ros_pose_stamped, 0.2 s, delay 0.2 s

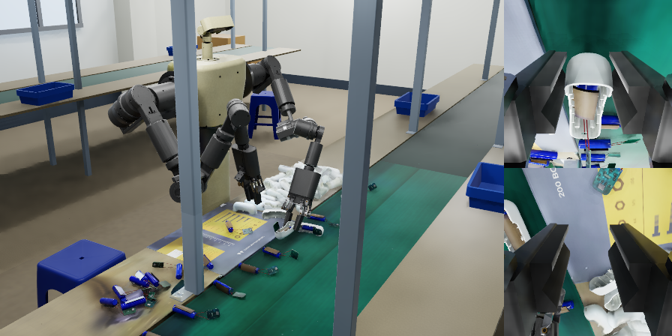R 325 -168 140, 5 23 -97, -97 22 0, 26. L 435 -93 37, -3 -50 -87, 100 -4 -1, 28. Camera 1247 -1539 854, -53 78 -34, 83 56 0
right_pose: {position: {x: 0.3246, y: -0.1681, z: 0.1395}, orientation: {x: -0.619, y: 0.777, z: 0.073, w: 0.090}}
right_gripper: {position: 0.0261}
left_pose: {position: {x: 0.4351, y: -0.0932, z: 0.0366}, orientation: {x: 0.695, y: 0.671, z: -0.188, w: 0.175}}
left_gripper: {position: 0.0278}

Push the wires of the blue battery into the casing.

right_pose: {position: {x: 0.3260, y: -0.1697, z: 0.1403}, orientation: {x: -0.621, y: 0.775, z: 0.072, w: 0.093}}
right_gripper: {position: 0.0260}
left_pose: {position: {x: 0.4460, y: -0.0949, z: 0.0183}, orientation: {x: 0.693, y: 0.673, z: -0.189, w: 0.176}}
left_gripper: {position: 0.0187}
